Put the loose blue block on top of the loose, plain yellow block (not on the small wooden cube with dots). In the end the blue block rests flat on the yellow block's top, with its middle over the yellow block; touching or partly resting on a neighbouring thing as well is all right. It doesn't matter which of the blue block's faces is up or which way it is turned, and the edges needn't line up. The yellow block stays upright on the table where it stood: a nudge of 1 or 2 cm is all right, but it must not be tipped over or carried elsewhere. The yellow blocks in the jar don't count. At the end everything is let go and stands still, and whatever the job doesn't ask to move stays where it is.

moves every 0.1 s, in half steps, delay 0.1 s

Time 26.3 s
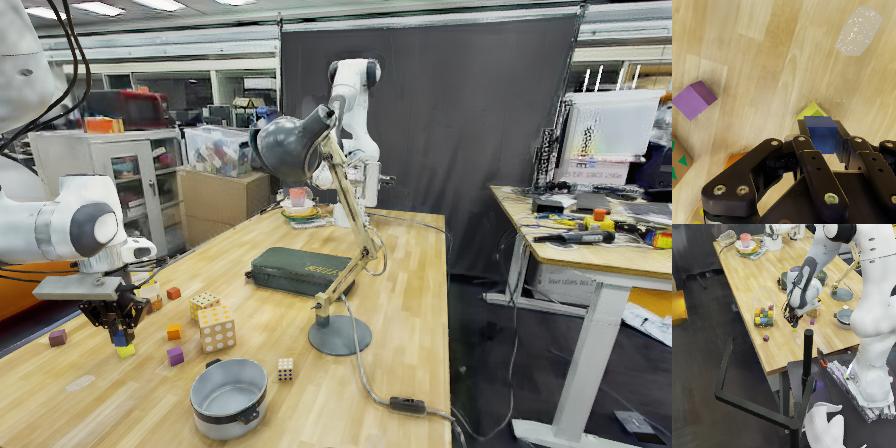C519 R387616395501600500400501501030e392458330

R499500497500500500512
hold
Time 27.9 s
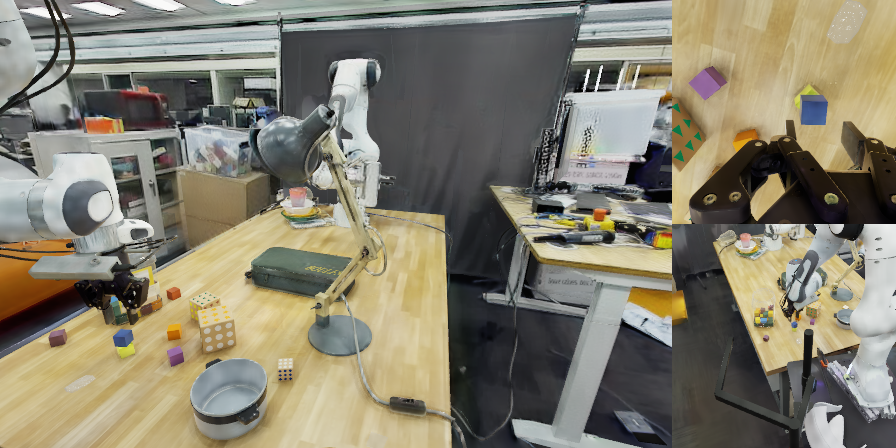C519 R387605398501600502400501502046e391452324

R499464478494498504500
R499482478494496504500
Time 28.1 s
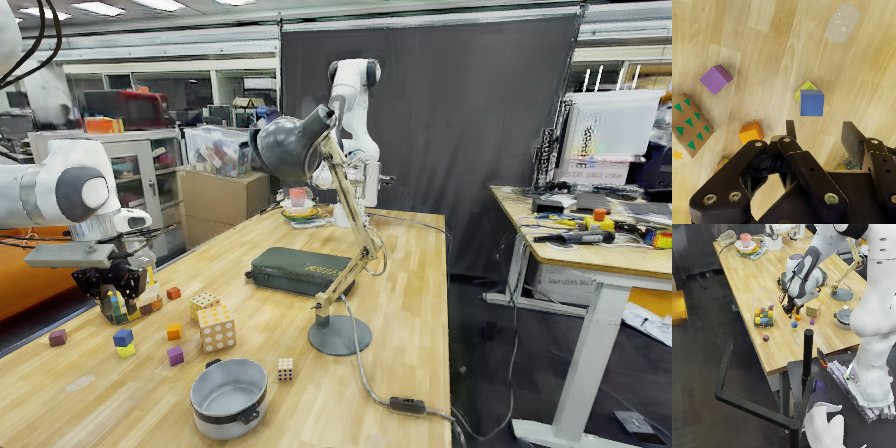C519 R387600398502600503400502503046e391449320

R498490482494496504500
R499490485494496504500
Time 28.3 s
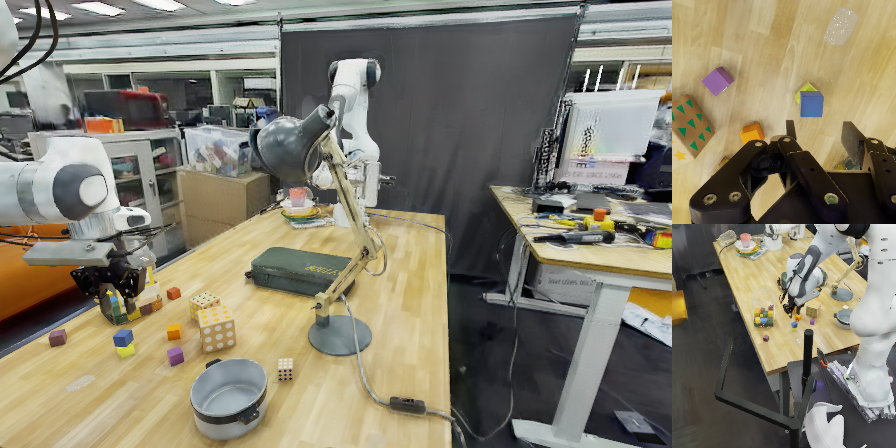C519 R388600397502600503400502503046e391448319

R498490489495498502500
R499488491
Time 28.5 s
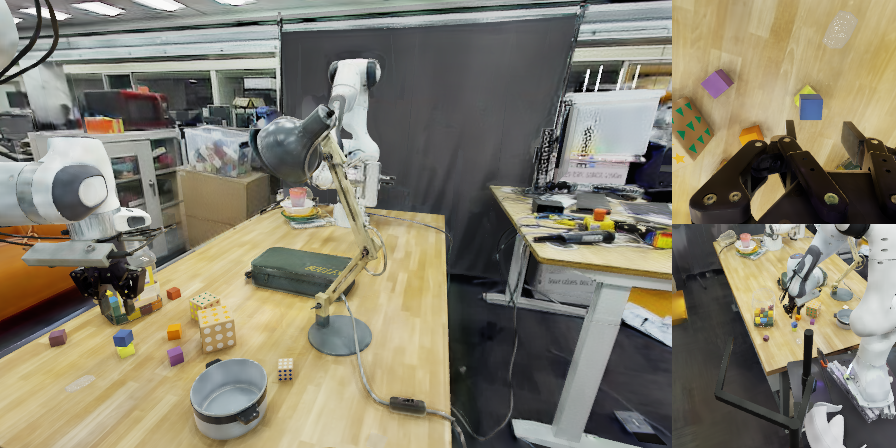C519 R387600396501600502400501502046e391448319

R500490494
R499492496
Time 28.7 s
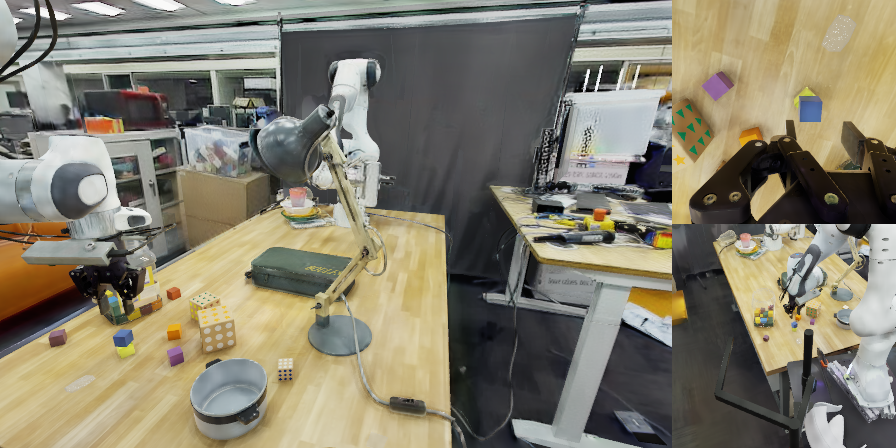C519 R387599396501600501400501502046e391448318

R499498497
hold
